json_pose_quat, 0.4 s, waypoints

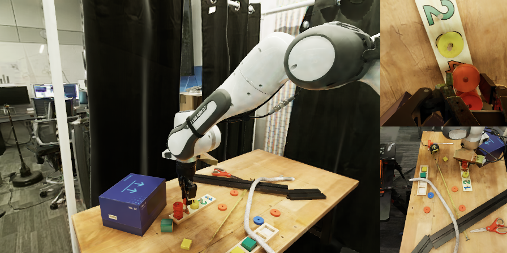R 670 -5 68, 0 0 -100, -93 36 0, 35. Camera 143 480 537, 70 -67 -24, -70 -71 -2
{"arm": {"position": [0.670, -0.005, 0.068], "rotation": [0.001, 0.564, -0.826, 0.000], "gripper": 0.035}}

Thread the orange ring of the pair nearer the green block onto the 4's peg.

{"arm": {"position": [0.673, -0.004, 0.066], "rotation": [0.001, 0.562, -0.827, -0.001], "gripper": 0.025}}
